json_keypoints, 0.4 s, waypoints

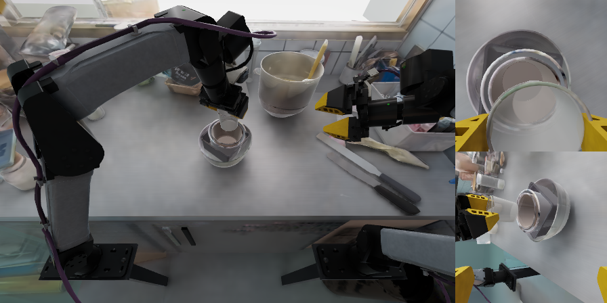R 276 -243 254, 39 77 -50, 10 -57 -81, 92. L 338 -5 223, 30 -25 -92, -50 -86 7, 60. Camera -75 1 568, 61 -1 -79, 0 -100 1
{"right": {"points": [228.3, -336.0, 313.4, 269.9, -211.1, 299.4, 281.2, -275.2, 208.4]}, "left": {"points": [302.1, 24.6, 333.5, 318.3, -39.3, 225.6, 358.0, 29.7, 220.2]}}

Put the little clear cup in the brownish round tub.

{"right": {"points": [228.2, -336.0, 313.4, 269.6, -210.7, 299.8, 281.2, -275.5, 207.9]}, "left": {"points": [292.6, 23.6, 310.3, 320.2, -34.3, 201.9, 358.5, 32.2, 203.2]}}
